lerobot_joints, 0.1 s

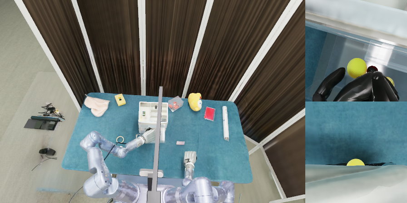R joints 8 -108 16 -106 -47 80 -95, 288 -255 19, -4 0 -100, 100 0 -4, 26, tips -5 97 110, -20 122 136, -23 80 86, -37 79 75, -49 78 59. L joints -61 -91 -7 -92 52 46 94, 430 64 105, 29 18 -94, 37 -93 -7, 37, tips 24 91 112, 45 125 135, 40 80 83, 47 80 63, 64 78 56. Camera -137 0 1352, 57 4 -82, 9 -100 2
{"right_j1.pos": 7.7, "right_j2.pos": -107.7, "right_j3.pos": 15.6, "right_j4.pos": -105.7, "right_j5.pos": -46.6, "right_j6.pos": 80.0, "right_j7.pos": -95.1, "right_grip.pos": 25, "right_thumb_x.pos": -5.1, "right_thumb_y.pos": 97.5, "right_thumb_z.pos": 109.8, "right_index_x.pos": -20.4, "right_index_y.pos": 122.2, "right_index_z.pos": 136.1, "right_middle_x.pos": -22.8, "right_middle_y.pos": 80.4, "right_middle_z.pos": 85.8, "right_ring_x.pos": -37.3, "right_ring_y.pos": 78.6, "right_ring_z.pos": 74.6, "right_little_x.pos": -48.7, "right_little_y.pos": 78.1, "right_little_z.pos": 59.3, "left_j1.pos": -60.8, "left_j2.pos": -90.6, "left_j3.pos": -7.1, "left_j4.pos": -92.5, "left_j5.pos": 52.2, "left_j6.pos": 45.9, "left_j7.pos": 93.9, "left_grip.pos": 36, "left_thumb_x.pos": 24.3, "left_thumb_y.pos": 91.3, "left_thumb_z.pos": 112.2, "left_index_x.pos": 45.0, "left_index_y.pos": 124.7, "left_index_z.pos": 134.5, "left_middle_x.pos": 40.0, "left_middle_y.pos": 79.9, "left_middle_z.pos": 82.7, "left_ring_x.pos": 47.4, "left_ring_y.pos": 79.7, "left_ring_z.pos": 62.6, "left_little_x.pos": 64.3, "left_little_y.pos": 78.1, "left_little_z.pos": 55.5}

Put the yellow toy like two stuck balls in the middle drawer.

{"right_j1.pos": 8.9, "right_j2.pos": -104.3, "right_j3.pos": 16.5, "right_j4.pos": -113.4, "right_j5.pos": -44.1, "right_j6.pos": 83.1, "right_j7.pos": -98.7, "right_grip.pos": 17, "right_thumb_x.pos": -5.1, "right_thumb_y.pos": 97.4, "right_thumb_z.pos": 110.1, "right_index_x.pos": -20.4, "right_index_y.pos": 122.2, "right_index_z.pos": 136.1, "right_middle_x.pos": -22.8, "right_middle_y.pos": 80.4, "right_middle_z.pos": 85.8, "right_ring_x.pos": -37.3, "right_ring_y.pos": 78.6, "right_ring_z.pos": 74.6, "right_little_x.pos": -48.8, "right_little_y.pos": 78.1, "right_little_z.pos": 59.3, "left_j1.pos": -60.9, "left_j2.pos": -89.0, "left_j3.pos": -7.2, "left_j4.pos": -95.2, "left_j5.pos": 50.9, "left_j6.pos": 46.5, "left_j7.pos": 95.3, "left_grip.pos": 43, "left_thumb_x.pos": 24.3, "left_thumb_y.pos": 91.3, "left_thumb_z.pos": 112.2, "left_index_x.pos": 45.0, "left_index_y.pos": 124.4, "left_index_z.pos": 134.4, "left_middle_x.pos": 40.0, "left_middle_y.pos": 79.9, "left_middle_z.pos": 82.7, "left_ring_x.pos": 47.4, "left_ring_y.pos": 79.7, "left_ring_z.pos": 62.6, "left_little_x.pos": 64.3, "left_little_y.pos": 78.1, "left_little_z.pos": 55.5}
